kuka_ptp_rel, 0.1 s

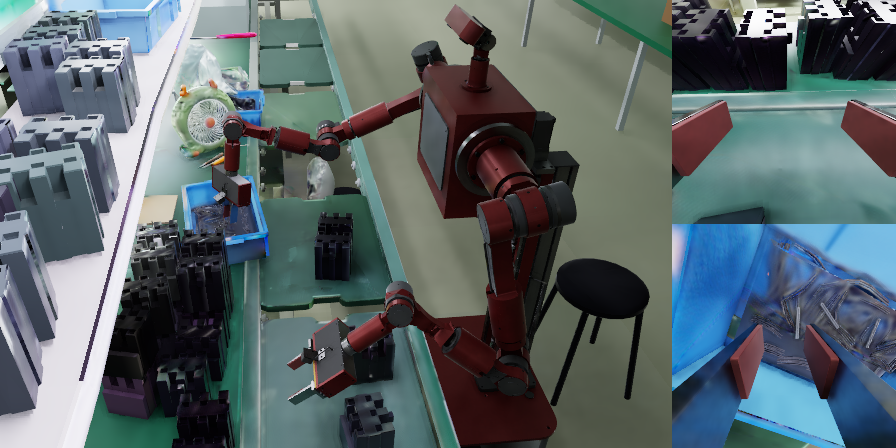R joints 154 -86 -97 -45 13 102 -31, 643 -289 124, 12 9 -99, 56 -83 0, 33. L joints -76 -87 111 -137 18 74 -16, 469 420 144, 78 -1 -63, -2 -100 -1, 91. Camera 473 1313 1171, -9 -82 -56, -99 10 0

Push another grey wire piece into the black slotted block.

R: PTP_REL {A1 0.74, A2 -0.30, A3 -0.22, A4 3.81, A5 -0.17, A6 -2.88, A7 -0.30}
R: GRIP(33.9)
